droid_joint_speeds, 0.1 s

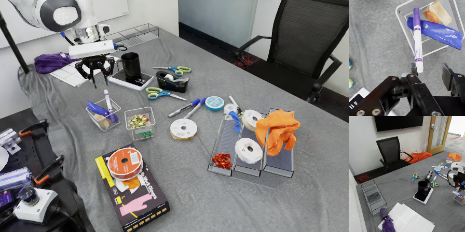R joints 12 1 -3 -148 -7 147 -57, 433 56 147, -3 -7 -100, -94 34 0, 38. Camera 234 -709 631, 42 61 -67, 80 -60 -4

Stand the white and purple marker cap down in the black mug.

[0.00, 0.01, 0.00, 0.00, 0.04, 0.00, -0.04, 0.57]
